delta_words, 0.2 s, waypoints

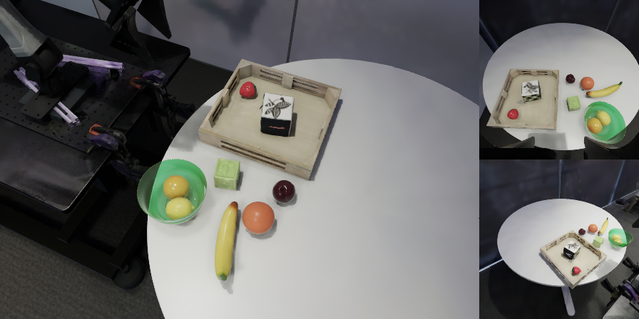R -159 454 538, 75 60 -28, -36 1 -93, 73. Camera 770, 0 85 53, 100 0 0

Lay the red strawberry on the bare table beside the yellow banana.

R right 32 down 62 away 35 tipaway 5 cw 2 tipleft 9
